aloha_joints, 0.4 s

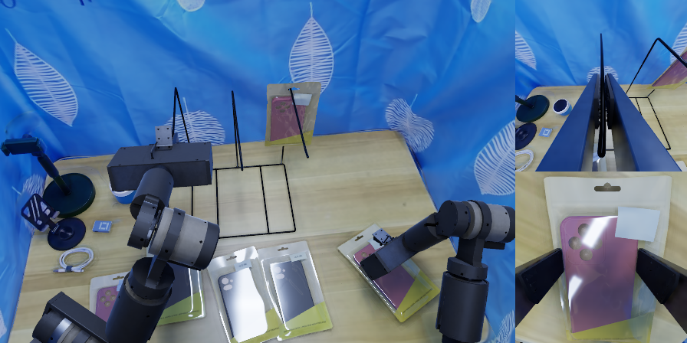R joints -68 93 97 -107 2 119 -36, 425 -279 26, 17 11 -98, 53 -85 0, 77. L joints 27 113 113 80 -157 93 -27, 566 161 292, 87 6 -49, 7 -100 0, 4. Camera 78 4 867, 58 -1 -81, -1 -100 0
[0.474, 1.964, 1.974, 1.397, -2.743, 1.623, -0.466, 0.05, -1.195, 1.620, 1.691, -1.872, 0.042, 2.081, -0.630, 0.90]

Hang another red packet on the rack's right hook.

[0.474, 1.964, 1.974, 1.397, -2.743, 1.623, -0.466, 0.00, -1.142, 1.620, 1.692, -1.903, 0.036, 2.157, -0.629, 0.82]
